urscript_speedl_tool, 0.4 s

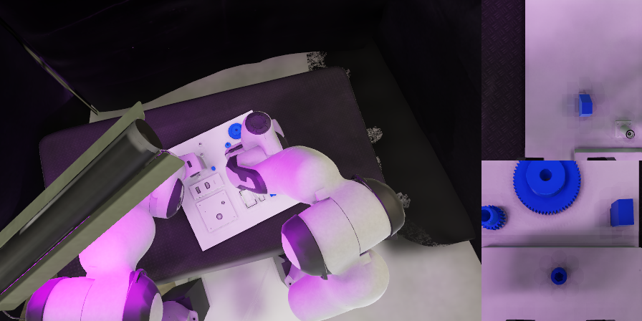R 46 1170 290, -1 100 -1, 90 1 44, 26. L -202 1167 183, 1 100 0, 90 -1 44, 24. Camera 1257, 0 98 21, 100 0 0

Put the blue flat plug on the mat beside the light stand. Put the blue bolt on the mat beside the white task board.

speedl(in_tool([-0.002, -0.001, 0.000, 0.00, 0.00, 0.00]), a=5) # right
rq_move(165) # right
speedl(in_tool([0.013, 0.026, 0.008, -0.01, -0.01, -0.02]), a=5) # left
rq_move(175) # left
